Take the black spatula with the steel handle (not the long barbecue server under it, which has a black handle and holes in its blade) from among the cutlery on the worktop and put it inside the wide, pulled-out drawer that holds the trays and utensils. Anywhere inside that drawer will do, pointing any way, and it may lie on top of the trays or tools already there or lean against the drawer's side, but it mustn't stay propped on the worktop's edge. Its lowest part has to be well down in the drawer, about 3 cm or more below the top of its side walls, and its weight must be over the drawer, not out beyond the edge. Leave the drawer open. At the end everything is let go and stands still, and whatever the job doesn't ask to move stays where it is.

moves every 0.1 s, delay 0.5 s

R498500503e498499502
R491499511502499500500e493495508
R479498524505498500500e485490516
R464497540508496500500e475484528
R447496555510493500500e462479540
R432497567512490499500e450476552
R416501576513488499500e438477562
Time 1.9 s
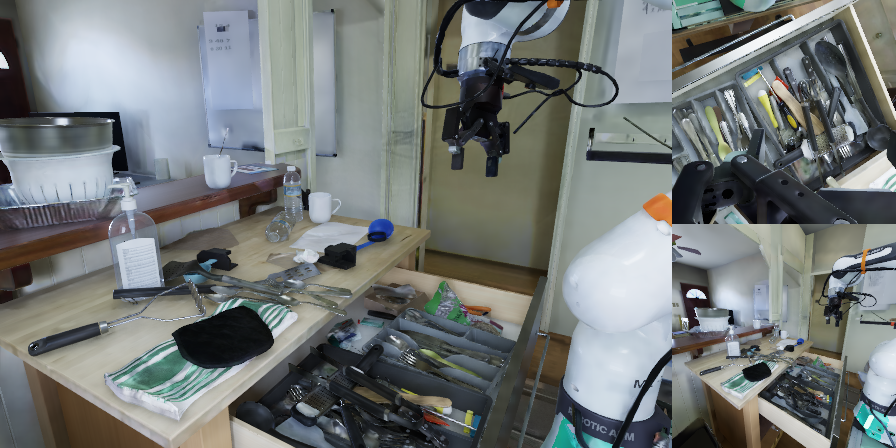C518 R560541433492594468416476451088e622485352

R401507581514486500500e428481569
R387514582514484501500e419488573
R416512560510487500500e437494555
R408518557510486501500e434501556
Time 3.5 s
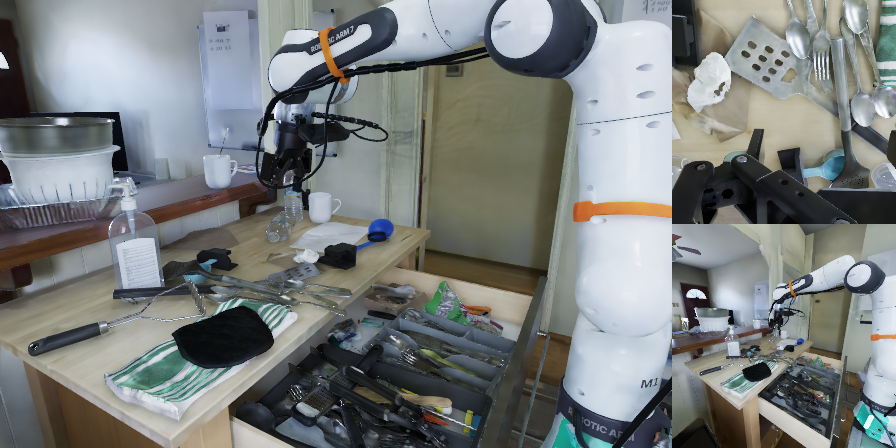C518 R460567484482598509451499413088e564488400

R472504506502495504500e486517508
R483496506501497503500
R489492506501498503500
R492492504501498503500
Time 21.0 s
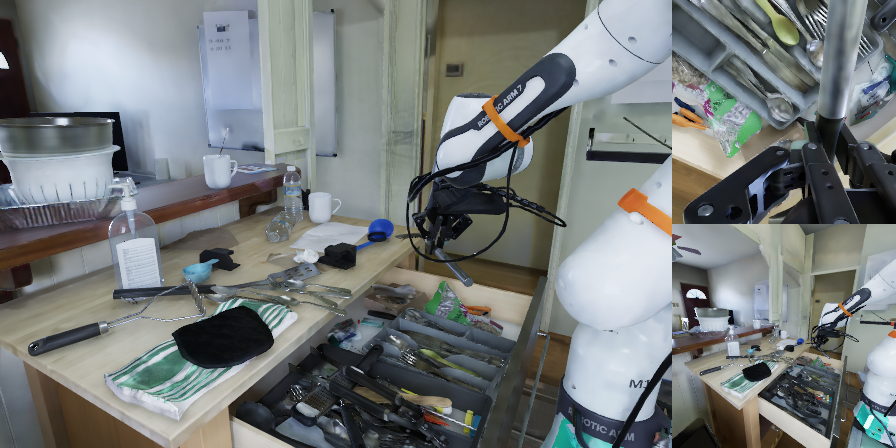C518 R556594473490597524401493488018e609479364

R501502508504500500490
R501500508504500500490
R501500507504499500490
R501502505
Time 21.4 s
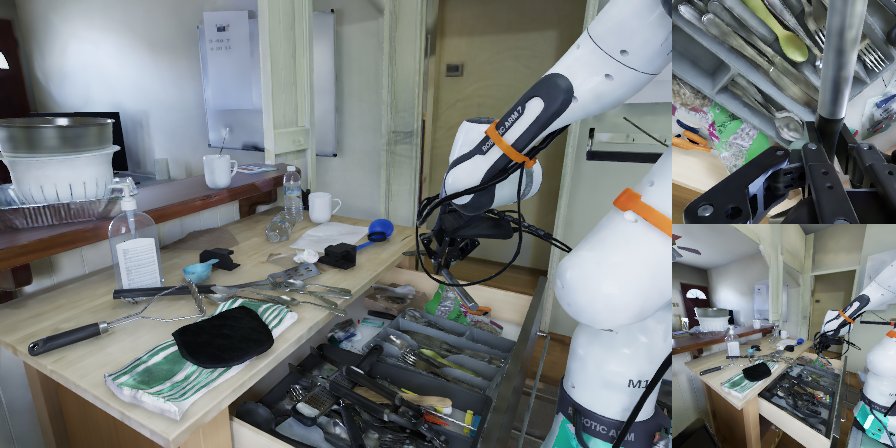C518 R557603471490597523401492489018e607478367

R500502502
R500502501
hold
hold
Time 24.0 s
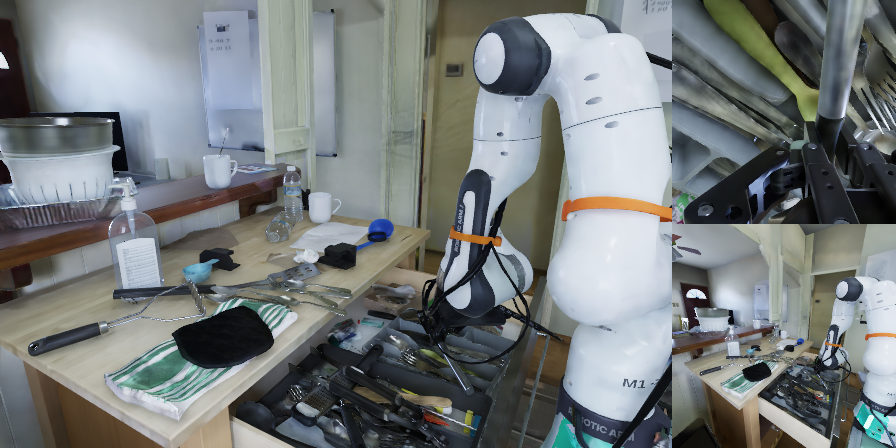C518 R558649472489596526401493486018e577491416

R499501502
hold
R499502499
hold
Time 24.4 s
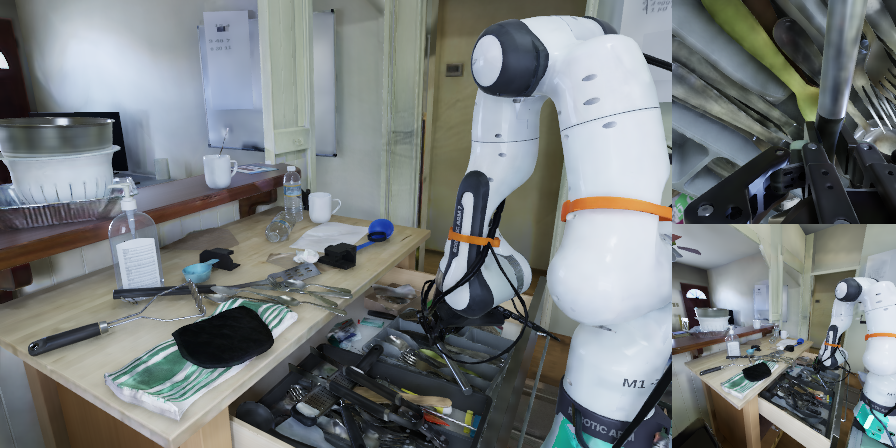C518 R558648473489596527401493487018e576491417

hold
hold
R502499500
R502499500
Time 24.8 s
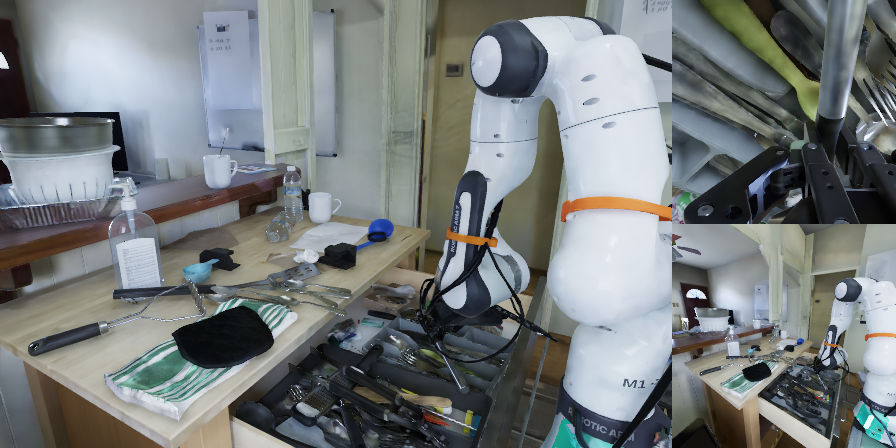C518 R557649473490596527401492489018e576491417

R502499500
R502499500
R502499500
R502499500
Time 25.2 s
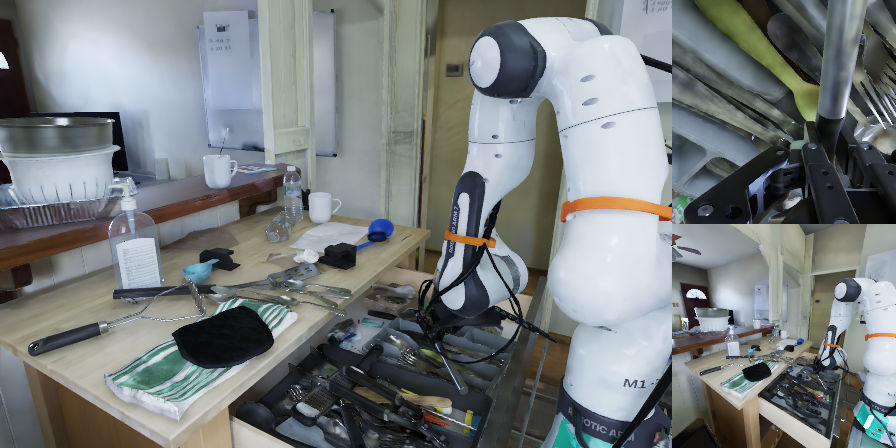C518 R557649473490596526401493489018e575492417

hold
hold
hold
R500499499500499500540
R500499499500499500540
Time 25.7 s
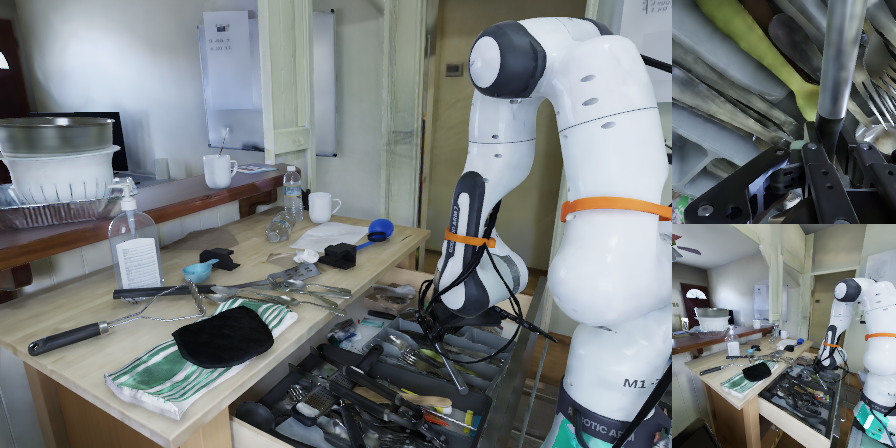C518 R557649473490596526401493489018e575492417

R500499500500499500540
R500499500500499500540
R500499500500499500540
R500499500500499500540
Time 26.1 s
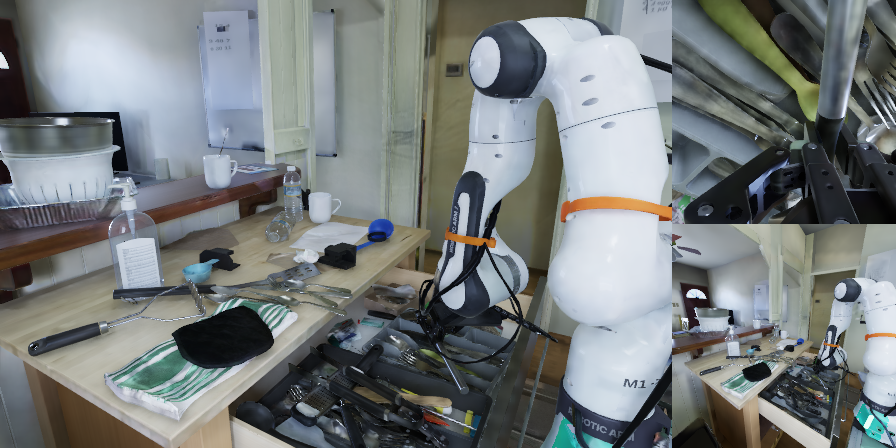C518 R558649473490596526401493490018e575492417

R500499500500499500535
R500499500500499500526
R500499500500499500517
R500499500500500500508
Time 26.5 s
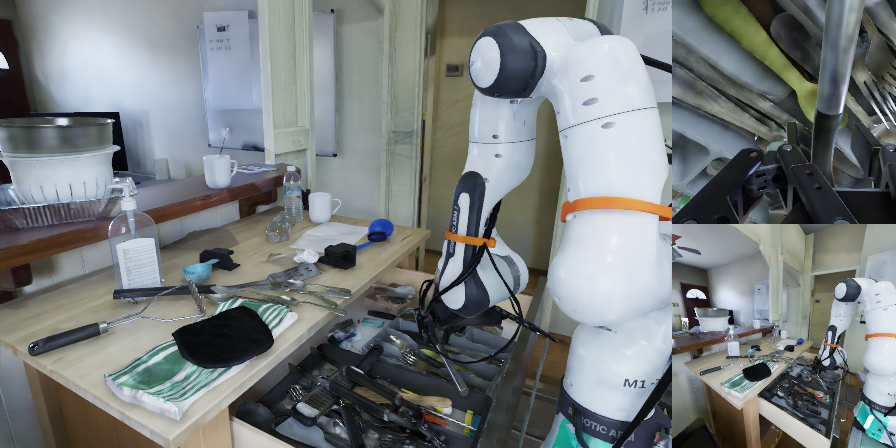C518 R558649473490596526401493490053e575492417

hold
hold
hold
hold
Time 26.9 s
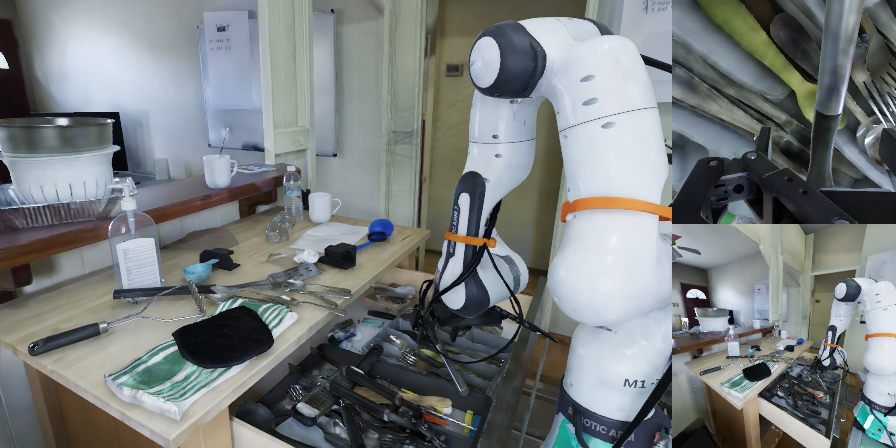C518 R557649473490596526401493489088e575491417

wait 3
R501493499
R501486498
R502475497
R502466495
R503452492
R503440489
R503435487
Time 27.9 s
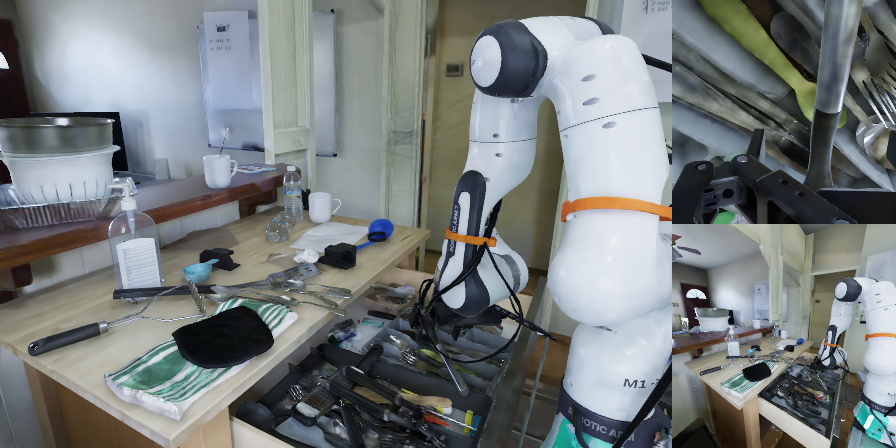C518 R557648473490596526401493489088e577490415

R502433486
R502441486
R503450487
R502468489
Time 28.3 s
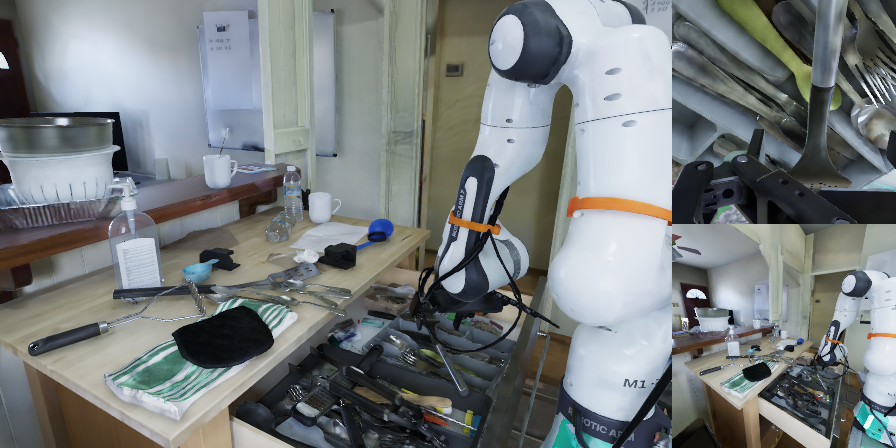C518 R558638474491596526401494490088e583484404

R502483492
R501494495
R501501497
R501503499
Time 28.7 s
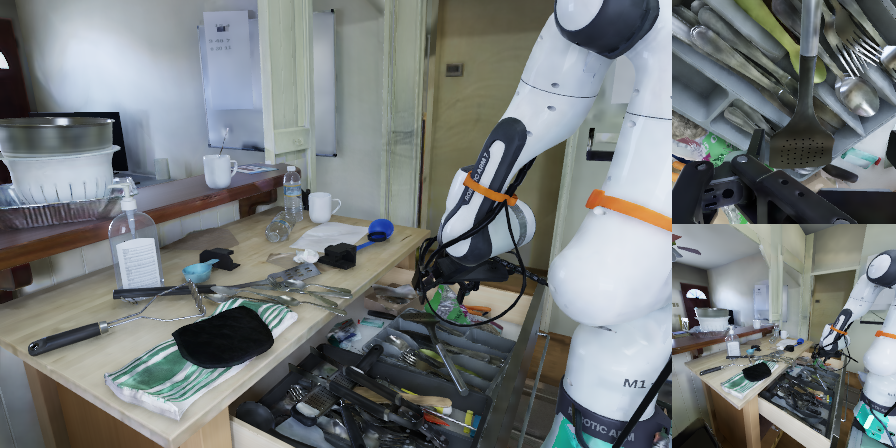C518 R558620472491596526401493490088e594478385

R501502500
R500502501
R500501502
R500501502
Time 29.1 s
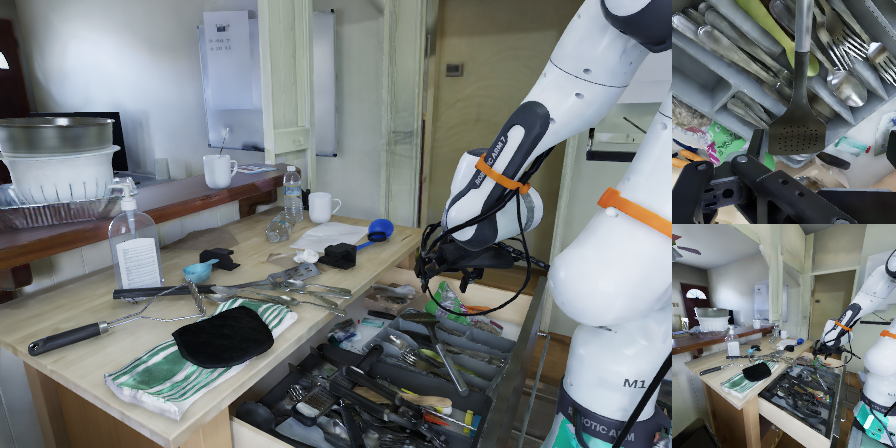C518 R559616470490596526401492490088e599477376

R499501502
R499501502
R498501501
R499501501
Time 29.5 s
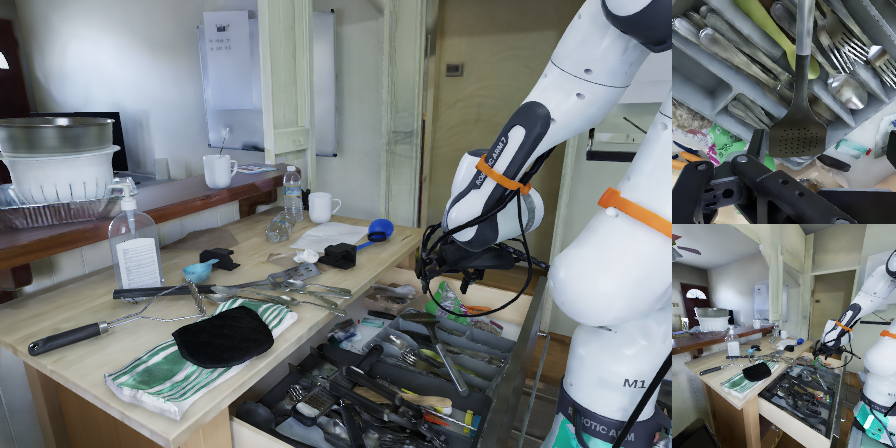C518 R559616469490596526401493489088e599477376

R499501502
R499501502
hold
hold
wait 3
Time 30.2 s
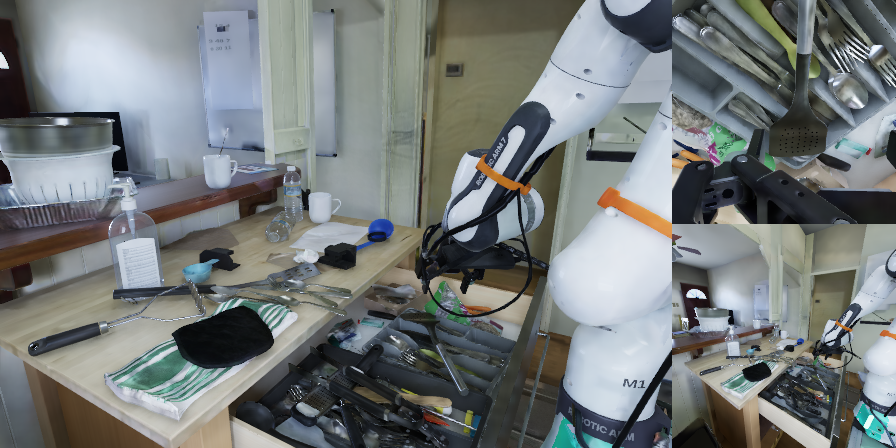C518 R559616470490596526401493489088e599477376

hold
hold
hold
hold
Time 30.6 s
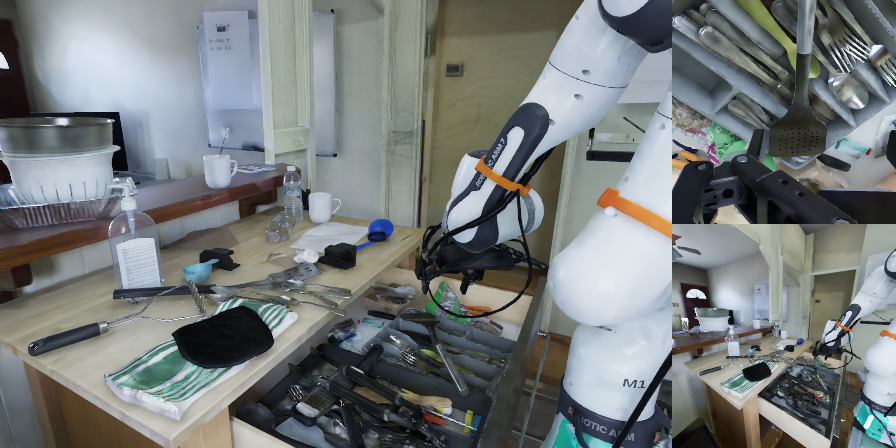C518 R559616470490596526401493489088e598477377

hold
hold
hold
hold
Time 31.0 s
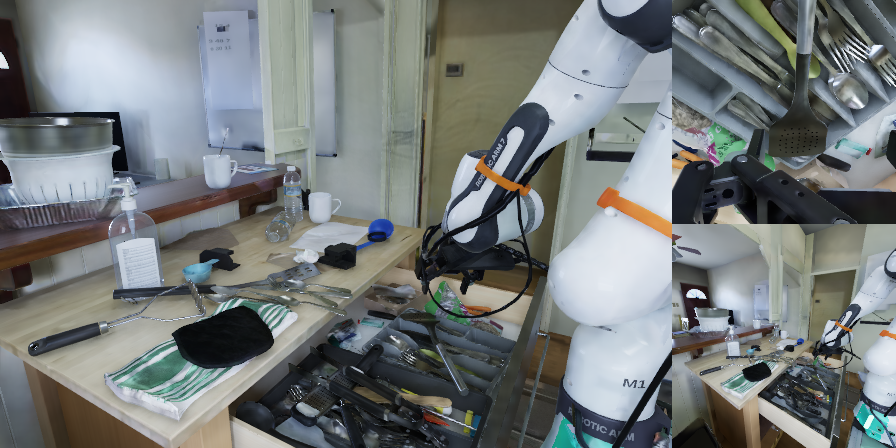C518 R559616470490596526401493489088e598477377

hold
hold
hold
hold
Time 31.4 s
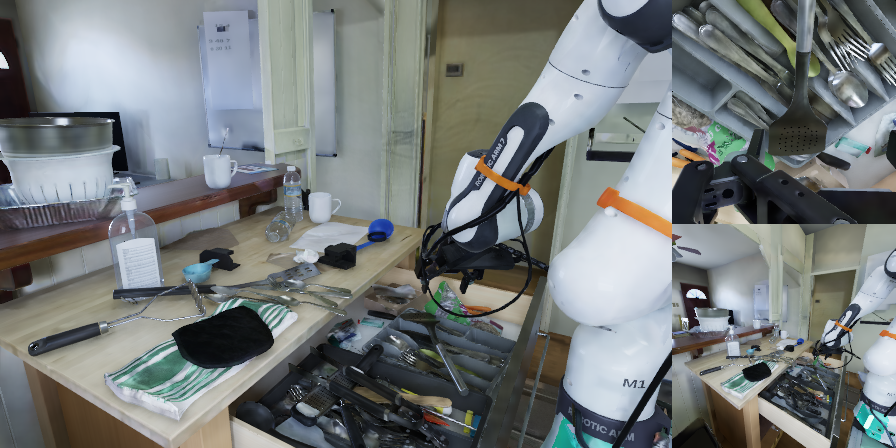C518 R559616470490596527401493489088e598477377

done
